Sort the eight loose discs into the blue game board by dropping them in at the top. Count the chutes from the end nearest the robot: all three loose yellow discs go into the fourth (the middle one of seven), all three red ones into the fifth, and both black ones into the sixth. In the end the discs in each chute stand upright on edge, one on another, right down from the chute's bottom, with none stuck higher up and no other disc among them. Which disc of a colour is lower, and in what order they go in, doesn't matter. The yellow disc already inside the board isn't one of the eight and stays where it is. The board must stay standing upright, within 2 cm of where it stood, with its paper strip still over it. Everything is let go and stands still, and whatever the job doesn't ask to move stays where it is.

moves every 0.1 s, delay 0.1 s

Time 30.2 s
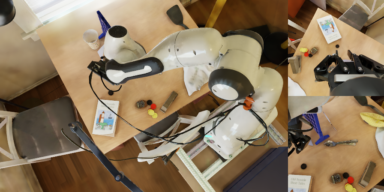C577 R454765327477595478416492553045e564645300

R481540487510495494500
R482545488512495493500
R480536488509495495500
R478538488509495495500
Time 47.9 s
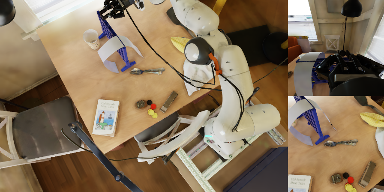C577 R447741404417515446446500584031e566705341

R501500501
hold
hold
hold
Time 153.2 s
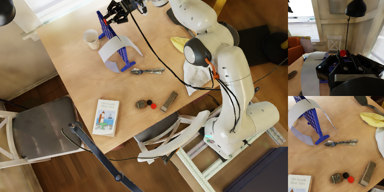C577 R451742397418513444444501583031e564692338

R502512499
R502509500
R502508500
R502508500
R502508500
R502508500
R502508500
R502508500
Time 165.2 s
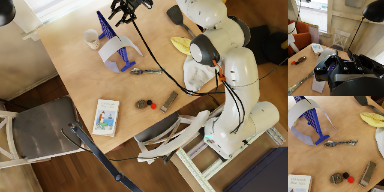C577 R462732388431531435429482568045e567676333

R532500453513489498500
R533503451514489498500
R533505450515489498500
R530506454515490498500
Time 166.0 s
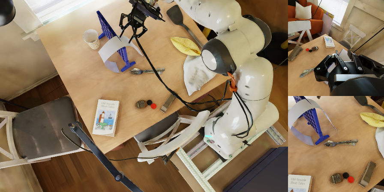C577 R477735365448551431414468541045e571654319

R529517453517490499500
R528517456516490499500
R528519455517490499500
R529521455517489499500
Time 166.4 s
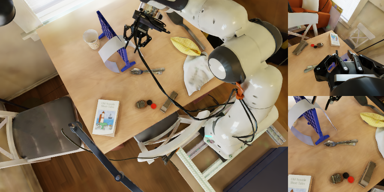C577 R483740355456561434410464526045e573646310

R527520458517490499500
R527522457517489499500
R527523456518489499500
R526522458517489499500
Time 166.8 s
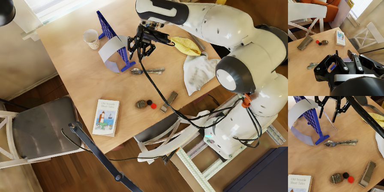C577 R489746345464571439408463511045e576640301

R526524458517489499500
R527525458518488499500
R526524461517489499500
R526526461517488499500
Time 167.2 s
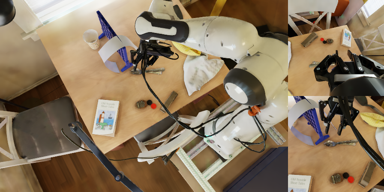C577 R494754334472580447407463494045e578636292

R527528461518488499500
R525526465517488499500
R526528465517488499500
R526530465518487499500
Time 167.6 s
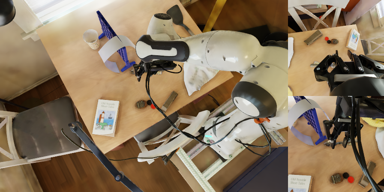C577 R498762325478587456408466479045e581633285

R525528468517488500500
R525530468518488500500
R525532469518487499500
R524530472517488499500
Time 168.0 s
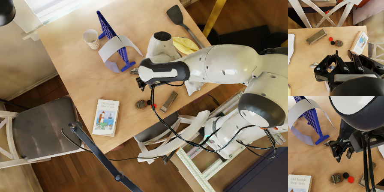C577 R503771316483593467411471464045e582632280

R523532473517487499500
R522534475518487500500
R521532478517487500500
R520537479517487499500
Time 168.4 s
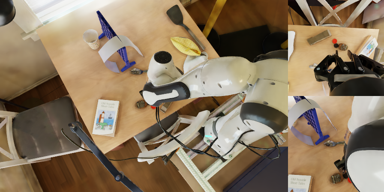C577 R507781308488597480416479449045e580632278

R518539481516487499500
R514539482515489499500
R510530485510493500500
R507527488508495500500
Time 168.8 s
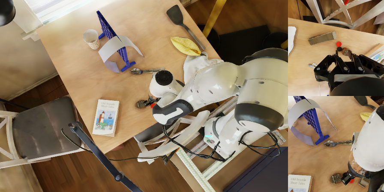C577 R511791303491599495424490436045e575633279

R505523492507496500500
R504521494507496501500
R504519492505496501500
R503517491504497501500
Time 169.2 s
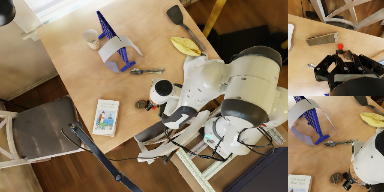C577 R512797302492600502428495431045e568636281

R503514492504497501500
R503513493504498501500
R502512493503498501500
R503512493503498501500
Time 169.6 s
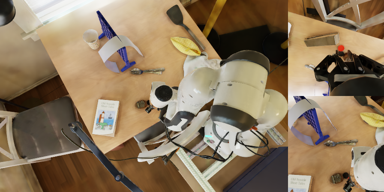C577 R513801301492600506430499429045e562639279

R503510494502498501500
R503507495
R502504496
R501502496
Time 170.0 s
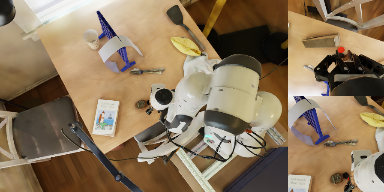C577 R513804301492599508432500427045e558640277

R501501496
R501501496
R502501496
R503500497
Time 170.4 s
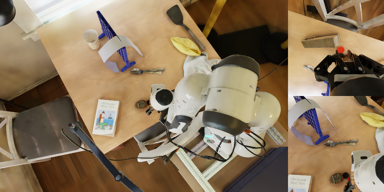C577 R513804300491599508432500427045e557641277

R502500498
hold
hold
hold
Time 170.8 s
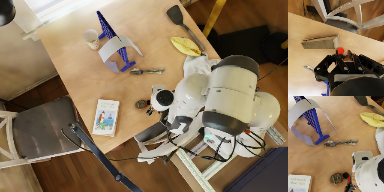C577 R513804300491599508431500427045e557641277

hold
R501501501500495500500
R503503502500490500500
R503506503500491500500
R504509504500493500500
R502512504500496500500
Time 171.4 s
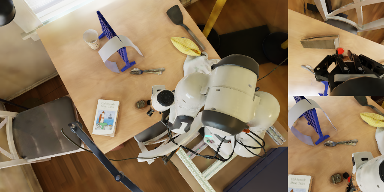C577 R514805299490599507436500424045e557641278

R501510502500497499500
R500508501500497499500
R498505502
R496503502
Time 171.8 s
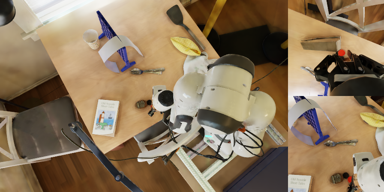C577 R515807299491599507436500423045e555643278

R496502503
R496502503
R496502503
R497502503
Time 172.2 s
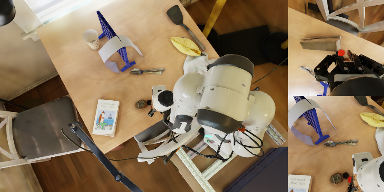C577 R515807299491599507438500422045e554643278

R499502502
hold
hold
hold
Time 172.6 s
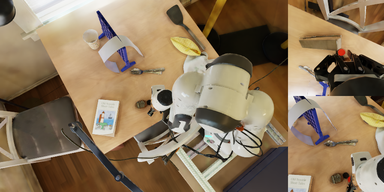C577 R514808300491599507439500421045e554643279

hold
hold
R500501500
R501503501
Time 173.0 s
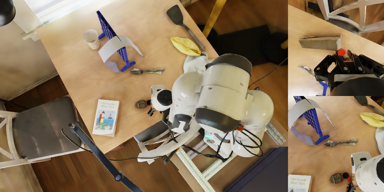C577 R514808300491599507438500421045e554644279

R501504500
R501505500
R500505500
R499505501
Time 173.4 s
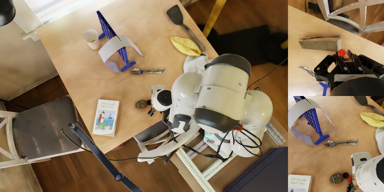C577 R515809300491599507438500421045e553644279

R499504501
R499504501
R499504501
R500504500
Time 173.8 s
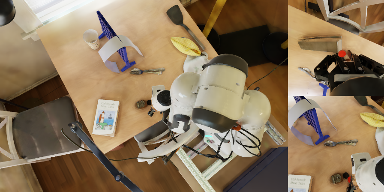C577 R515810300491599507438500421045e552645279

R499504500
R499504500
R499504501
R499505501
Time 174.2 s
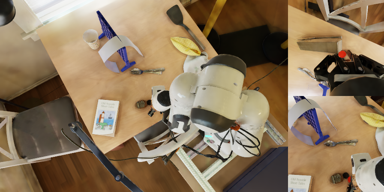C577 R515810300491599507438500421045e551645280

R499506501
R500507501
R500500500
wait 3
R500500500500500500460
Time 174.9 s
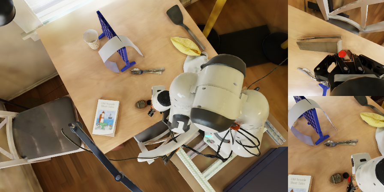C577 R515810300491599507438500421045e551646280

R500500500500500500460
R500500499500500500460
R501501498500500500470
R501500497500499500470
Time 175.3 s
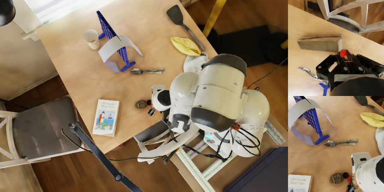C577 R514810301491599507438500422031e551645280

R501500497500499500470
R501500497
R501500498
R501500498
R501500498
R501500498
R501501498
R501501498
R501501498
R500500500
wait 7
R500487500
R500474500
R498456505494505500490
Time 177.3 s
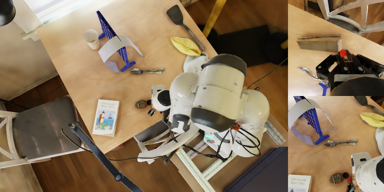C577 R514810300490599507439500421031e552645280

R496439509488510500490
R494429520483515501490e594458506
R492420534479519501490e590461490
R495430534483516501490e575468482
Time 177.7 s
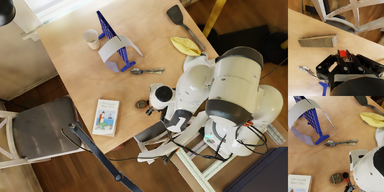C577 R512802299491600500434494425031e562639283

R490427538480517501490e562474473
R483427536478517503490e547481474
R479432537478516503490
R477438537478516503490
